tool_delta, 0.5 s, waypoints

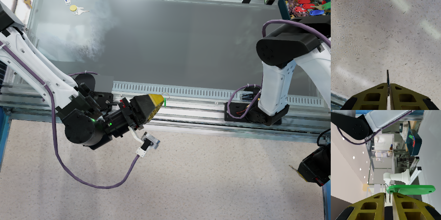R -16 500 130, 86 -1 50, 2 100 -1, 5. L 395 627 -52, -4 93 -35, -85 -22 -48, 1. Camera 752, 0 98 20, 100 0 0

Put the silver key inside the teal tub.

R500500500500500500495 L362370425540481380499
